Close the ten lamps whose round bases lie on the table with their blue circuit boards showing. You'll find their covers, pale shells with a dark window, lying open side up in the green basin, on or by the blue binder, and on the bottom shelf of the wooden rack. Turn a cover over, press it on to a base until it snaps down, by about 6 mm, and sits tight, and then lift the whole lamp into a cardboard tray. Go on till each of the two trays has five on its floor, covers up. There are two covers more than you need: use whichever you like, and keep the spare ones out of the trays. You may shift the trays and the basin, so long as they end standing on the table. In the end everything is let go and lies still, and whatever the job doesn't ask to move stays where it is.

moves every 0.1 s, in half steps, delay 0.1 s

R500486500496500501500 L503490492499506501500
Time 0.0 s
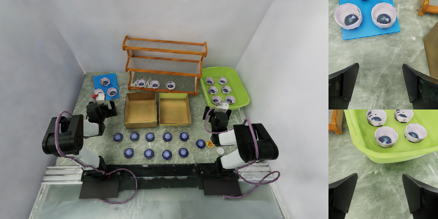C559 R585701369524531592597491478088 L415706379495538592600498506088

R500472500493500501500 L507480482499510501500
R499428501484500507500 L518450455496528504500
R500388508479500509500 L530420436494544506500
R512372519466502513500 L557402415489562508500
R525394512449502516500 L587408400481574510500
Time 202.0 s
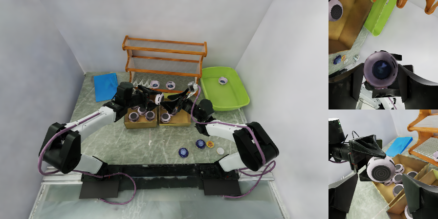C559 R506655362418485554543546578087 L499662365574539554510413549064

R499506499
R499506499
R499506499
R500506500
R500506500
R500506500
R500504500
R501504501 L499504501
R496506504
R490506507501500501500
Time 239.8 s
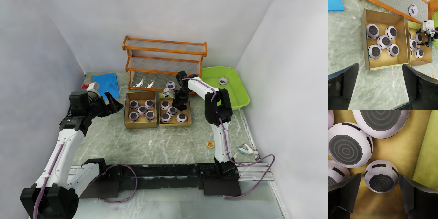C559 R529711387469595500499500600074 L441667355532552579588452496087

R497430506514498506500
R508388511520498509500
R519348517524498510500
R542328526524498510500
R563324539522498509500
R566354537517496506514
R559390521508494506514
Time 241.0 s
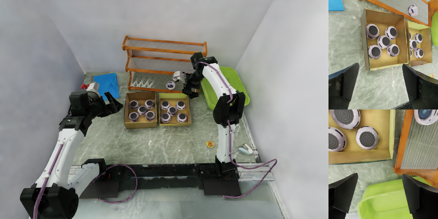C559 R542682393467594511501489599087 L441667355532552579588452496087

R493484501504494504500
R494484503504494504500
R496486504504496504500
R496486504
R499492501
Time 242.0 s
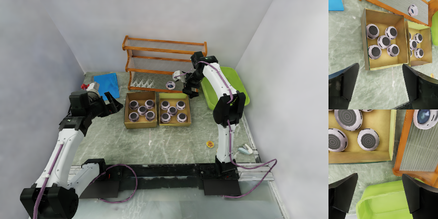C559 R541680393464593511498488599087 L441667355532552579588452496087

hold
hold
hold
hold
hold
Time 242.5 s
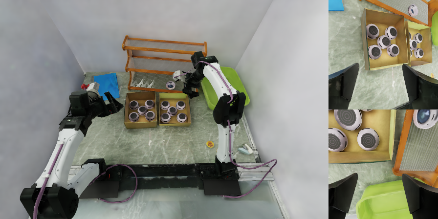C559 R541680393464593511498488599087 L441667355532552579588452496087

hold
hold
hold
hold
hold
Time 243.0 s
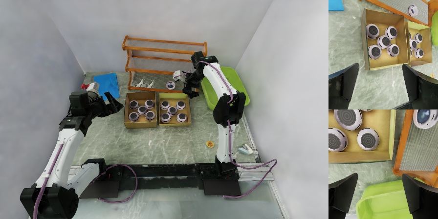C559 R541680393464593511498488599087 L441667355532552579588452496087

done
